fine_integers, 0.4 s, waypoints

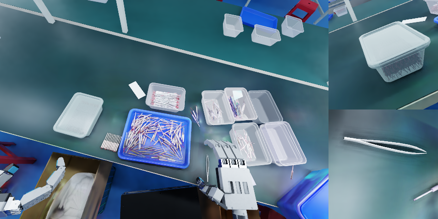R 330 -172 51, 10 7 -99, -76 65 -3, 121, tips -101 -40 148, -151 -184 137, -122 -201 135, -93 -218 133. L 391 472 107, 94 -1 -35, -1 -100 1, 107, tips -104 45 145, -136 173 142, -106 187 141, -75 199 139. Camera 348 62 631, 41 -12 -90, -9 -99 10
32987,-17237,5113,-12617,27408,385,12120,-10111,-4026,14791,-15118,-18390,13703,-12169,-20069,13505,-9312,-21845,13281,39113,47246,10652,25715,-77,17788,10669,-10378,4546,14468,-13593,17280,14160,-10576,18713,14090,-7464,19903,13887

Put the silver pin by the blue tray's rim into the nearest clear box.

34100,-19283,4627,-12273,28590,1554,11986,-10107,-4039,14787,-15005,-18241,13772,-12075,-19934,13563,-9209,-21688,13345,39106,47231,10630,25712,-76,17786,10881,-10345,4597,14451,-13592,17278,14161,-10560,18687,14095,-7452,19882,13890
